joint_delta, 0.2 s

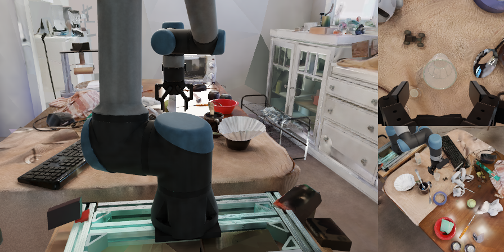R joints -197 -80 117 -126 -90 -12, 501 -14 120, -1 0 -100, -9 -100 0, 71. Camera -559 56 440, 93 -11 -34, -12 -99 0

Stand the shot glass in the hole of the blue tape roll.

R500500501498499499501
